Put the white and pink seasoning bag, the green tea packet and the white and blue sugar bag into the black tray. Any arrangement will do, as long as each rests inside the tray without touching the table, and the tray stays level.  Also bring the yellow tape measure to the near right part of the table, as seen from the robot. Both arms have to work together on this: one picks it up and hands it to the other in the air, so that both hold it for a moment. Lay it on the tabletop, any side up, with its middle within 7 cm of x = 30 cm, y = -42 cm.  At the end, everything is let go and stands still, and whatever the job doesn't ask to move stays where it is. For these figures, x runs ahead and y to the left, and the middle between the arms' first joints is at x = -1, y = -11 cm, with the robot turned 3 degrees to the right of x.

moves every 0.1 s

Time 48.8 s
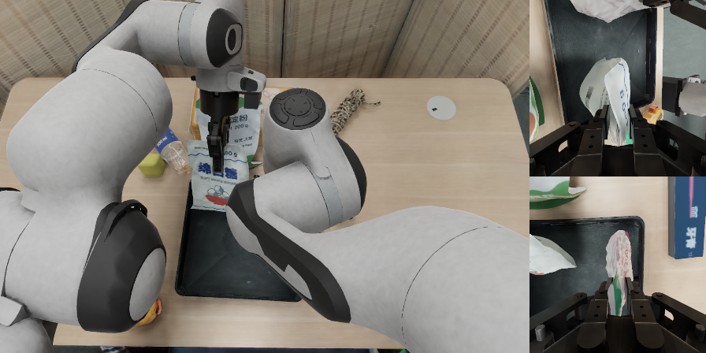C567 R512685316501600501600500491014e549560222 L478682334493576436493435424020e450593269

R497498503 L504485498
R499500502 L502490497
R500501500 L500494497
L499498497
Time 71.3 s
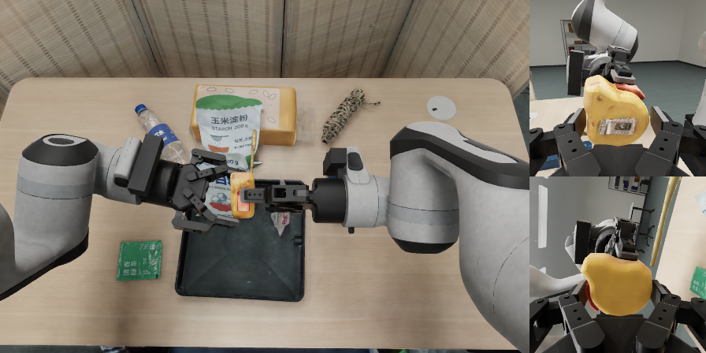C567 R492651304400500503501598518069e557560224 L493651304597513481481499402071e435559231

L501501500500500500515
L501500500499500500515
L500501500499500500510
R502500501
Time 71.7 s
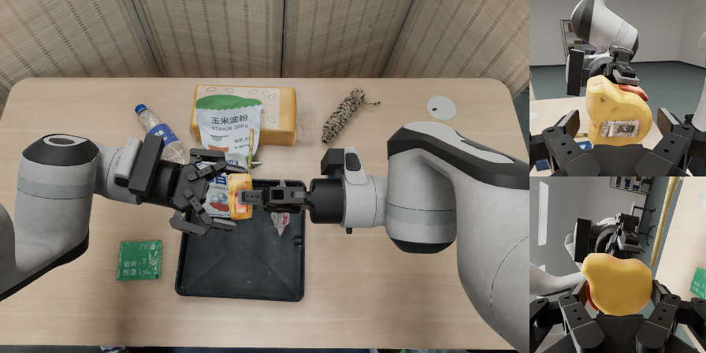C567 R491651303400500502501598520069e557560224 L494651304597513481481499402085e435559231

R503500502
R503500501
R503501501
R503501501
R503501501
hold
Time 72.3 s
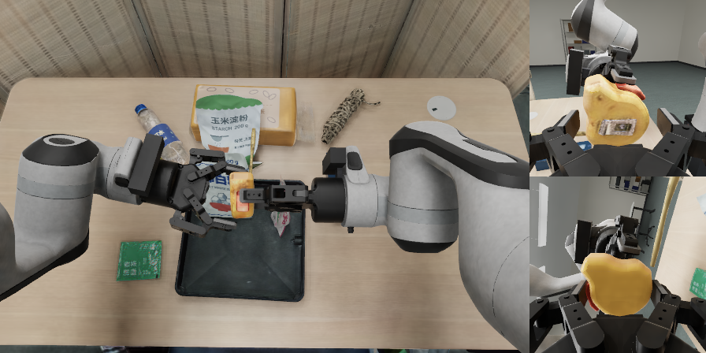C567 R492651304400500503501598520069e558560224 L494651304597513481481498402085e435559231

R516500499 L487499503
R530500498 L474497506
R547501498 L458495509
R559502499 L447494511
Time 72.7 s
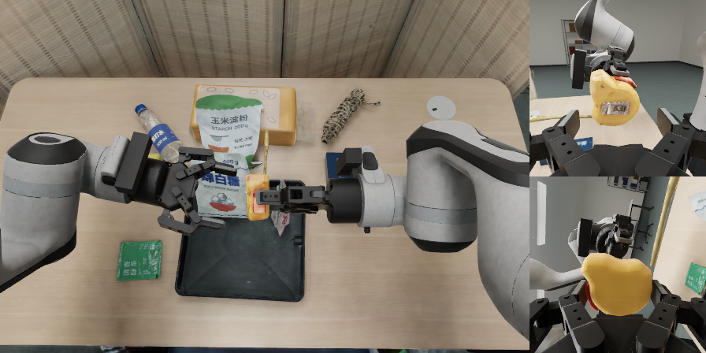C567 R500651303400501501502598519069e559560223 L487650304598513482482499402085e433559231

R556507500494507496490 L444497511500501501500
R547511500488513490490 L445502509499501503500
R538515498481519484490 L448511504497503513500
R533517492477522478490 L449518500495505523500
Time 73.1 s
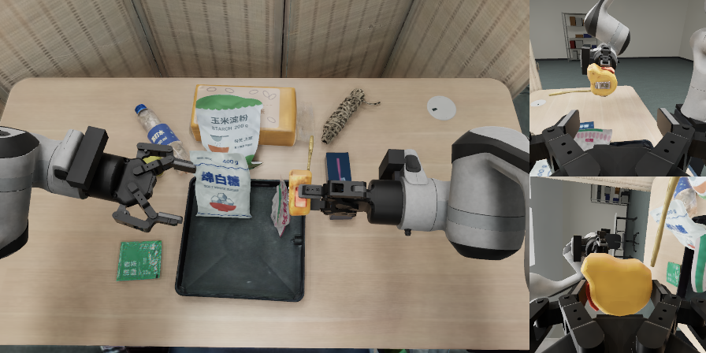C567 R517657307402513513513599504069e563559220 L470651305596519481482495402085e430559232

R532515486475525475490 L448525496493507532500
R534512482475526474490 L446527495493507537500
R534511480476527474490 L444526492493506539500
R533513480476527474490 L444524490494505540500
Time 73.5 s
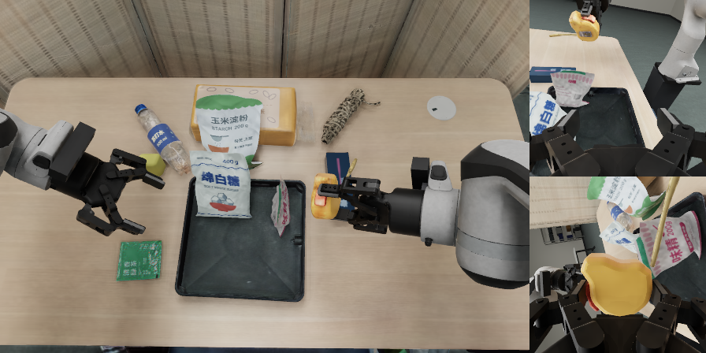C567 R528663307412540527533591475069e561555206 L454660303584547471478480404085e429559230

R533516481475527474490 L444524488494505540500
R534519482475527474490 L445524488494506540500
R536520483475527474490 L446525488494506539500
R538521484476526474490 L446526489494506539500
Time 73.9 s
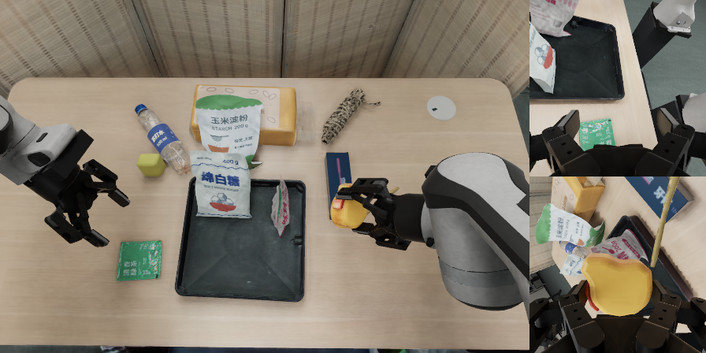C567 R540671304440573531545564437069e556554194 L433670298551576459486461409085e429558227

R539521485476527474490 L448527489494506539500
R542521486477527474490 L450527489494507538500
R541522486477527474490 L460528491495506534500
R541523486477527474490 L469531492495506529500
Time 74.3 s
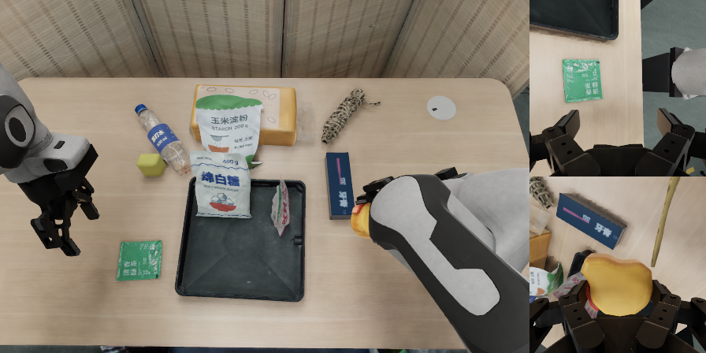C567 R551677301470593520538530413069e553554194 L417677295516586451499451413085e430558228

R536525486478526475490 L477539493497504519500
R531526488479525476490 L480546494498503511500
R526532486484518483490 L484552495499502505500
R522537485490512490490 L486554495499501503500
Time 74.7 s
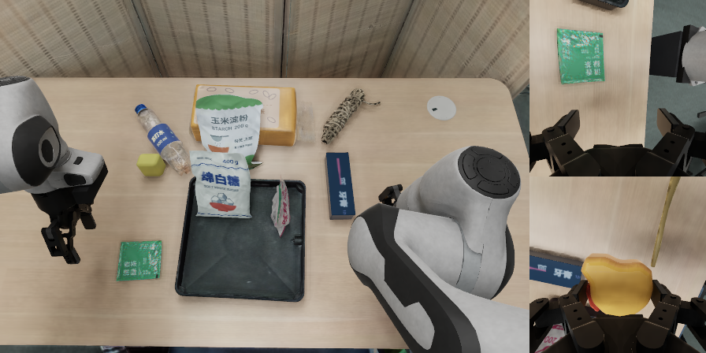C567 R561685296498600503520503402069e552554199 L412688293504586449503449414085e432560233

R518545478495506496490 L488549496
R515551471498503499490 L492542497
R509555464 L498529499
R506556458 L502517501501501497500
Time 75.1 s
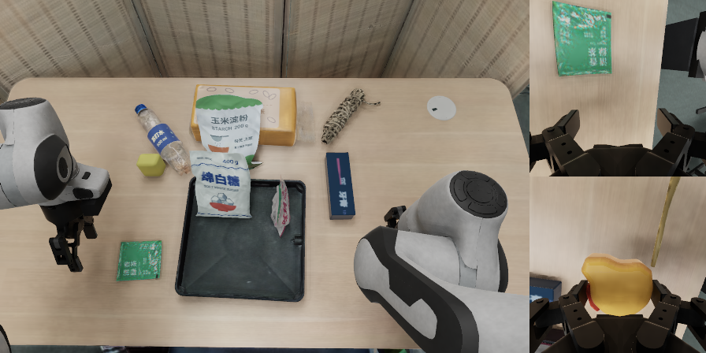C567 R566698288499600498516498401069e556555206 L409699291501585448505448415085e434563240

R504549461 L504509502501501497500
R504542467 L504505503501501496500
R503533479 L504504503502500496500
R502526488 L504504503502500496500
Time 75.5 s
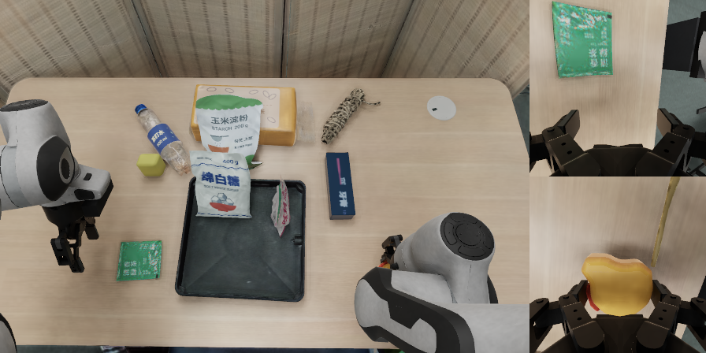C567 R567711279500600498517498401069e560557213 L409700292502585448504448415085e434564241

R501523495 L503504503
R500521498 L502503501
R499516499 L501503500
R497510500 L501502499
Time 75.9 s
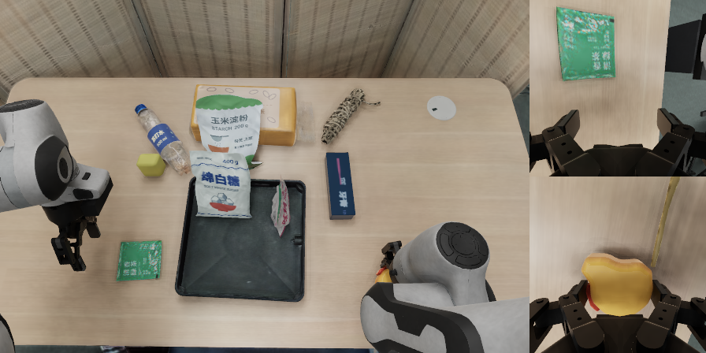C567 R569716277500600498516498401069e564558218 L410700292504586449503449414085e434564241

R496505502 L500502499
R495502504
R496501504
R496501504
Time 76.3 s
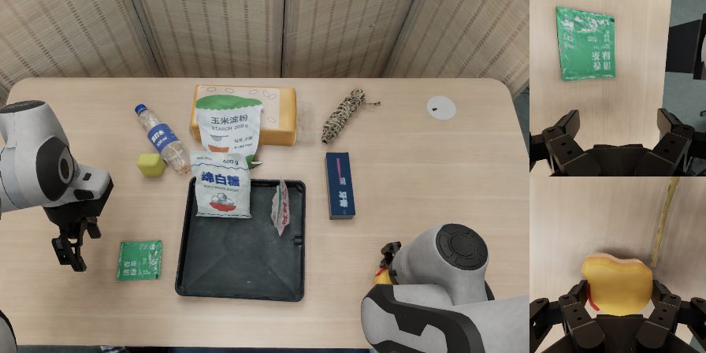C567 R568716277500600498516498401069e565559219 L410701292504586449503449414085e434564241

R496501502
R497502500
R498501499
R500501498
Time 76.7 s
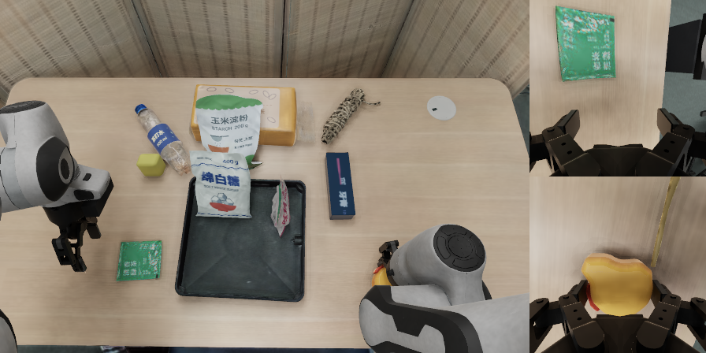C567 R567717278500600500516500401069e565559220 L410701292504586449503449414085e434564241

R500500498
R501500498
hold
hold
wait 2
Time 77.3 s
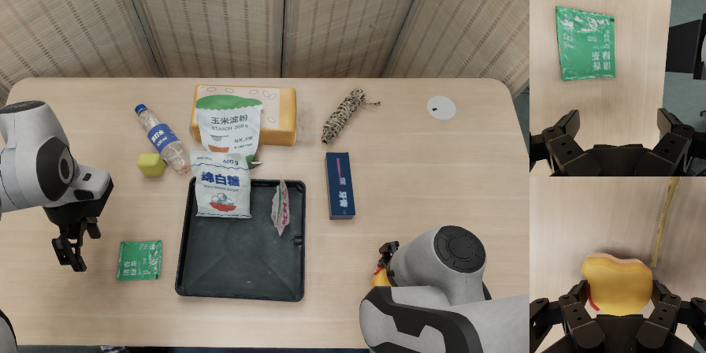C567 R567717278499600500516500401069e565559220 L410701292504586449503449414085e434564241

hold
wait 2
R500496500500500500516 L500499501497501500460
R500494500500500500516 L500499501495501500460
R500482500500500500516 L501499501493501500460
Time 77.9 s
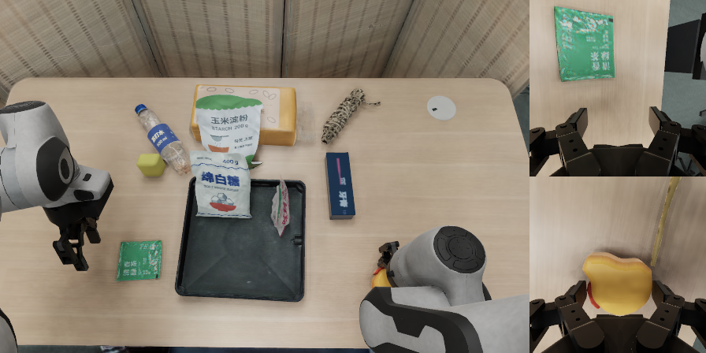C567 R567717278499600500516500401080e565559219 L410701292504585448502448415061e434564242

R500469500500500500510 L500499503492501500460
R498454504 L500500505494501501460
R496443506499500498500 L500500506495501501460
R481437522496501498500 L500500505496501501472
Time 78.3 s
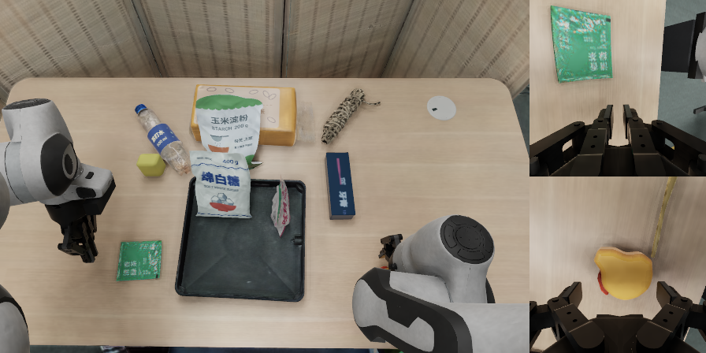C567 R566708280499600499515499401084e559556212 L410701292503583445502445417008e435565244

R466437537494503499500 L500499503497500500487
R451439551493505500500 L500498503
R442443558492506502500 L499498503
R434450556491507503500 L499499503
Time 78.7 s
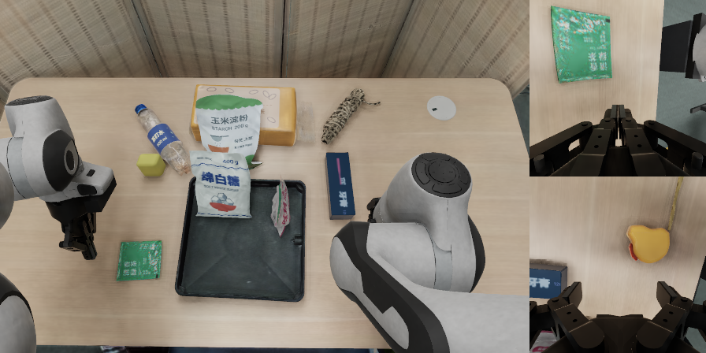C567 R557692292503600495512495401084e552555204 L410701292503582443502443418002e436566245

R430456552489507503500
R420470541490506503500
R412481531491506503500
R406492520492505503500
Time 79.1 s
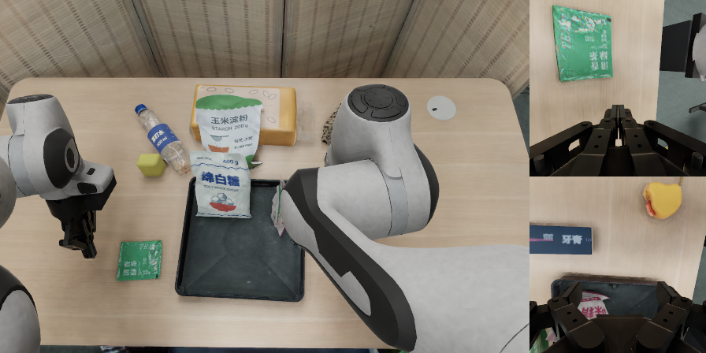C567 R532678305502599489503489401084e552556210 L410701293503582443502443418002e436567246

R403496511493505502500
R404500504493504502500
R407502500494504502500
R415507496496502502500
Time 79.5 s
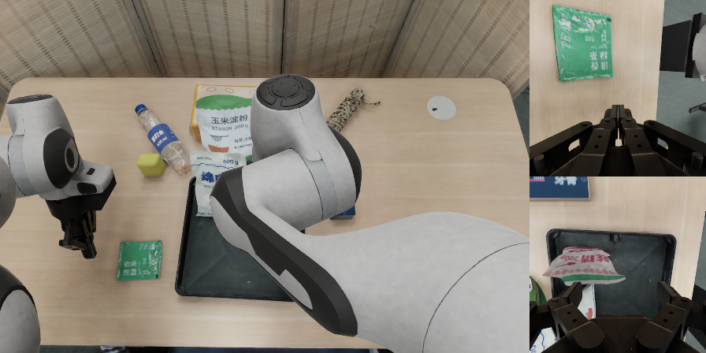C567 R508678306501599487498487401084e551558218 L410701293503582443502443418002e436567246

R422512494499500502500
R427518491501498502500
R428522489502498502500
R428524487502498502500
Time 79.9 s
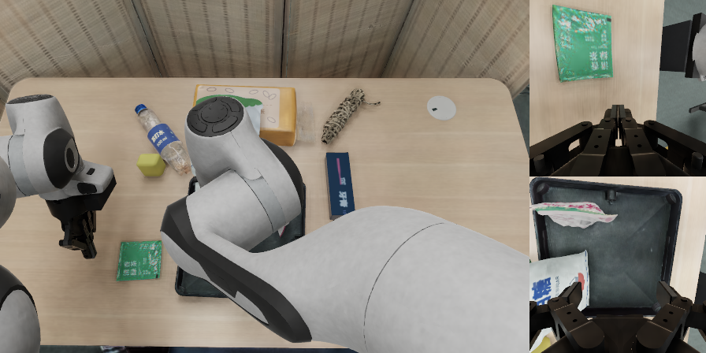C567 R485683302500600491499491400084e547562226 L410701293503582443502443418002e436567246

R427525487503498502500
R427525488503497502500
R428525488503497502500
R430525489503498502500
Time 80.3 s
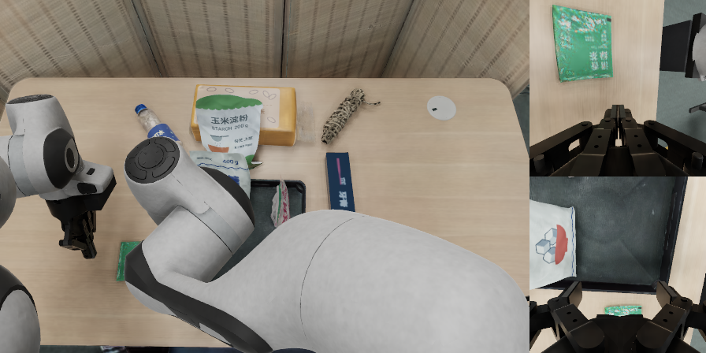C567 R467690298500600496501496400084e543566232 L410701293503582443502443418002e436567246

R431525490503498502500
R440521493
R448518495501499502500
R466511500
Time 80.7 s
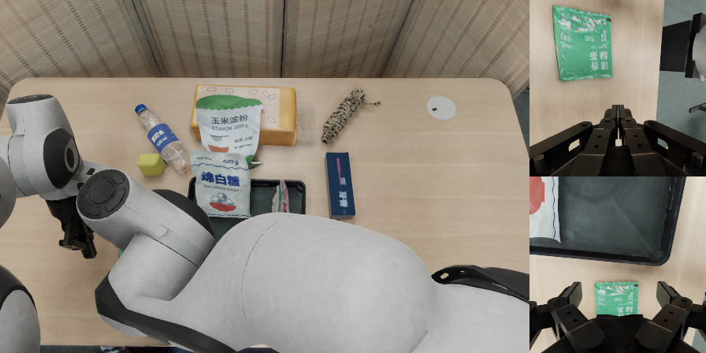C567 R450697293499600500503500400084e535572238 L410701293503582443502443418002e436567246

R479505504
R489501506
R493498506
R493498504
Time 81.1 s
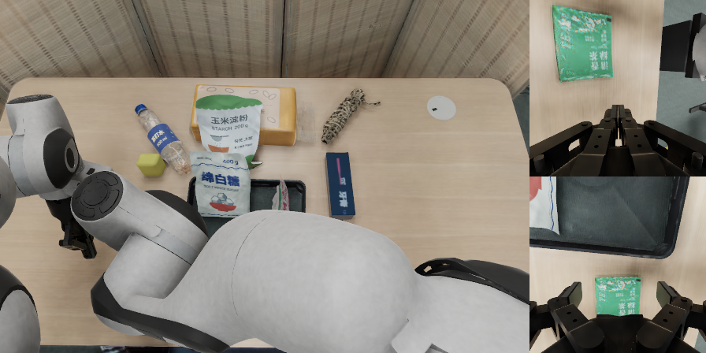C567 R447699293498600500503500400084e533574239 L410701293503582443502443418002e436567246

R493498502
R493499501
R495500499
R497500498
